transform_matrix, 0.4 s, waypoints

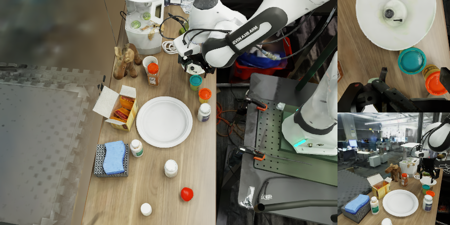R 449 -86 102, 0 1 -100, -99 12 0, 72. Camera 387 543 1000, 12 -43 -89, -97 -26 0
matrix: -0.115 -0.993 -0.003 0.449 -0.993 0.115 0.006 -0.086 -0.006 0.003 -1.000 0.102; gripper: 0.072

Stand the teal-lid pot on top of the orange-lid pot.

matrix: -0.093 -0.996 -0.003 0.444 -0.996 0.093 0.006 -0.086 -0.006 0.003 -1.000 0.087; gripper: 0.071
